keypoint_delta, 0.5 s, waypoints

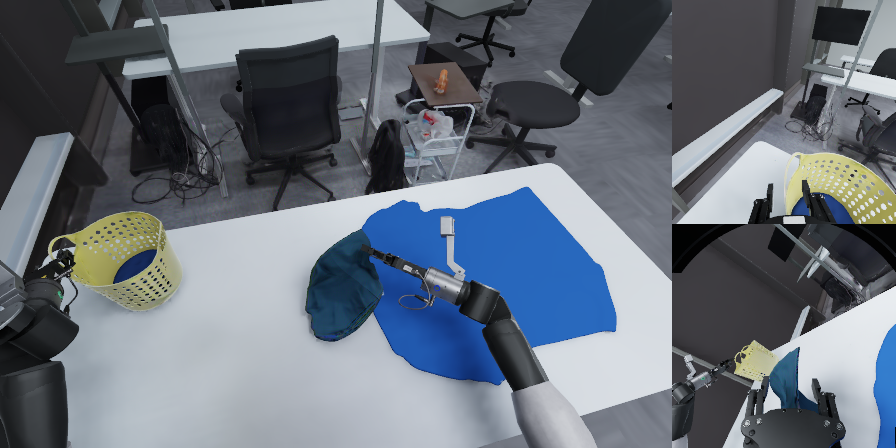R 84 647 419, -85 9 52, 34 85 41, 60. L -581 564 337, -57 45 69, 73 -12 67, 40. Camera 794, 0 79 61, 100 0 0

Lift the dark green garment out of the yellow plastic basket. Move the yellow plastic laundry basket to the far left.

R558458465502506503499498499 L524450473502497504496499498
